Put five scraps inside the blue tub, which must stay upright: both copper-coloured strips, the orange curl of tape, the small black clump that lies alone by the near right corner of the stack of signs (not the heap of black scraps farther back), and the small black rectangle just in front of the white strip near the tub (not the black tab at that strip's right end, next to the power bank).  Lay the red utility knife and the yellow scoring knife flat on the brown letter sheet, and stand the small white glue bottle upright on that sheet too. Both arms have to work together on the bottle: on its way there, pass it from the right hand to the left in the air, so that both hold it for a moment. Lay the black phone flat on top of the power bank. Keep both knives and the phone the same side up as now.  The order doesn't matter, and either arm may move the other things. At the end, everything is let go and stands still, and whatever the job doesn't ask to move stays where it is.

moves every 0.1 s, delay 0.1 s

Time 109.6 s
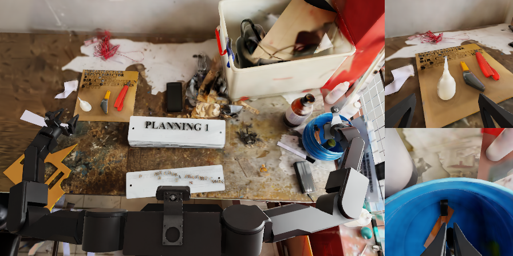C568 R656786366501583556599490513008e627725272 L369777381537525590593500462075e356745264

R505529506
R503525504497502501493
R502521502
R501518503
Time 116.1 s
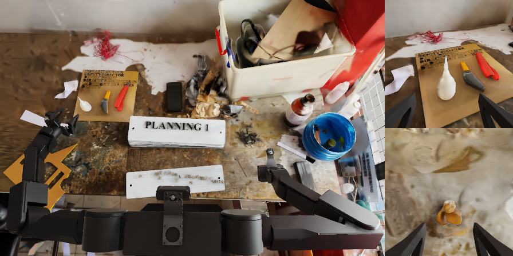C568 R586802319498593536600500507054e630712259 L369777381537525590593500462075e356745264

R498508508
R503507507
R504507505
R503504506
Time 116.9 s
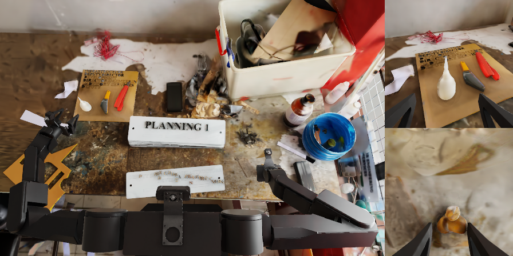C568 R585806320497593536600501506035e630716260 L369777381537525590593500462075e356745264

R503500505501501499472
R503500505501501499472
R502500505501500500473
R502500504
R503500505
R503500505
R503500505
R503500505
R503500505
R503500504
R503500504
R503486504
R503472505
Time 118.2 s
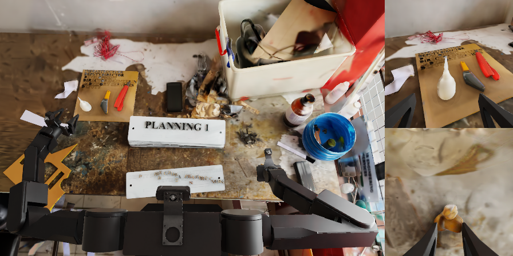C568 R585806320497593536600501506028e630715260 L369777381537525590593500462075e356745264

R511458509
R517449516504500499488
R536448524506501497500
R543453527506500498500
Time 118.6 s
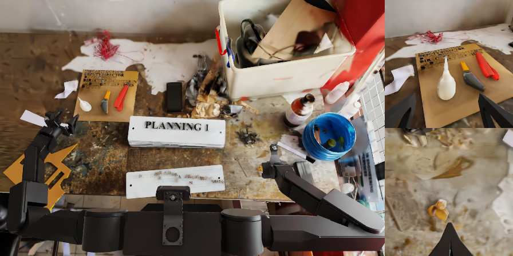C568 R588795321497594534600502506000e630706258 L369777381537525590593500462075e356745264

R500500500500500500500
R500500500500500500500
R479501496498493507500
R504492503
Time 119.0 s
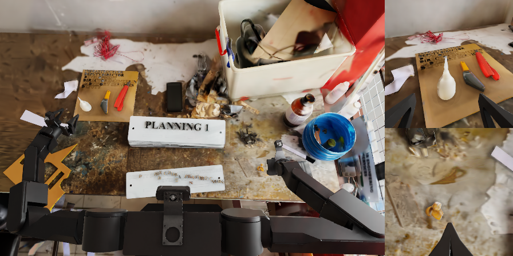C568 R590789323492593535599505511000e630699255 L369777381537525590593500462075e356745264

R509493504502502498500
R506495504
R505495504
R504496503
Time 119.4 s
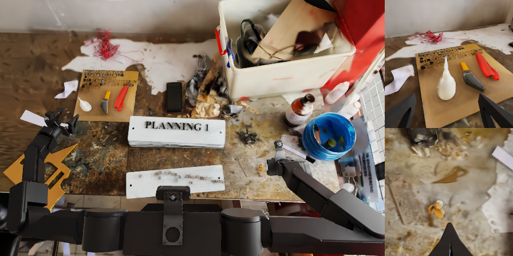C568 R591788323492593535599504511000e630698255 L369777381537525590593500462075e356745264

R503497503
R503497503
R502498502
R502499502
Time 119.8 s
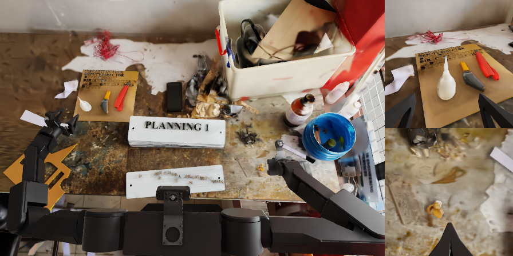C568 R591788323492593535599504511000e630698254 L369777381537525590593500462075e356745264

hold
hold
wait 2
R499501500499493499514
R498503501499487498507
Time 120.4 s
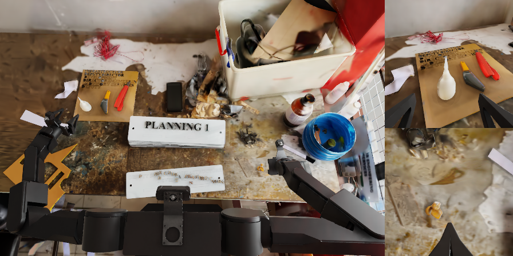C568 R591787323492593535599504512001e630698254 L369777381537525590593500462075e356745264

R500506503499482496511
R499508502498478496506
R498510503498477497513
R496512503498476497510
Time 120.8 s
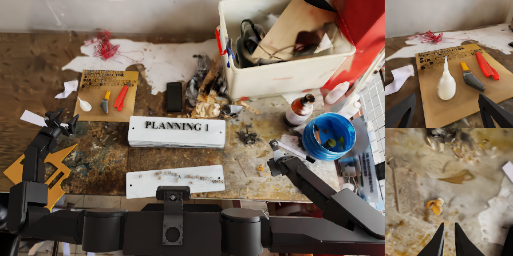C568 R590788323487595530591500541014e630698254 L369777381537525590593500462075e356745264

R494513505499476498514
R493511506499476498510
R495510507499476497514
R493510508500476498510
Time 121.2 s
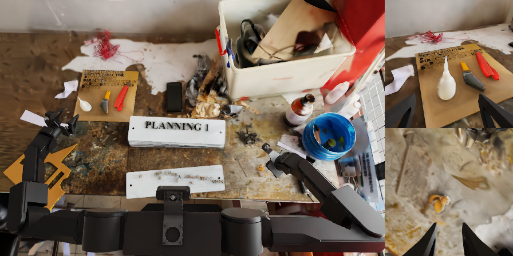C568 R589792323481596520569499572031e630704256 L369777381537525590593500462075e356745264

R494510507500480498512
R495509507499482498507
R494508505499485499508
R494507508501488500505
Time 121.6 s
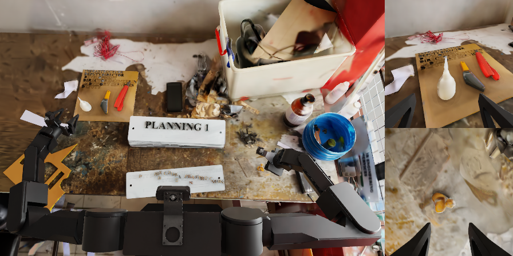C568 R588794324480597512545498589044e630712259 L369777381537525590593500462075e356745264

R495506503500490499505
R494505504500493499500
R494505503500494500500
R494505503500495500500
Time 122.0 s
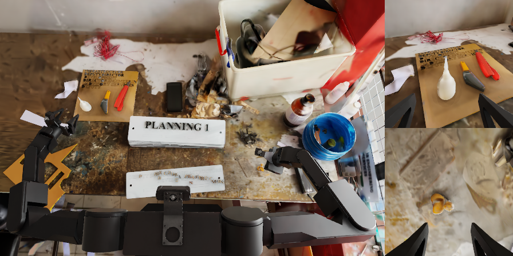C568 R587795324480598509533498594049e630715261 L369777381537525590593500462075e356745264

R496505503500497500500
R495504503
R495504502
R495503502
